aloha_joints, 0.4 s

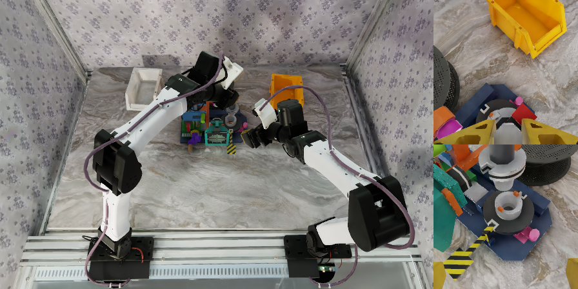R joints 20 79 48 -8 -17 -14, 352 -123 160, 60 53 -60, 67 -75 1, 79. L joints -38 115 111 -39 10 6, 429 -46 229, 47 -55 -69, -74 -68 4, 14. Camera -161 -6 947, 49 1 -87, -1 -100 -1
[-0.660, 2.014, 1.930, -0.688, 0.174, 0.109, 0.15, 0.355, 1.374, 0.845, -0.140, -0.300, -0.246, 0.85]

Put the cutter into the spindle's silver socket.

[-0.671, 2.052, 1.849, -0.591, 0.119, 0.111, 0.00, 0.355, 1.374, 0.846, -0.140, -0.297, -0.246, 0.86]
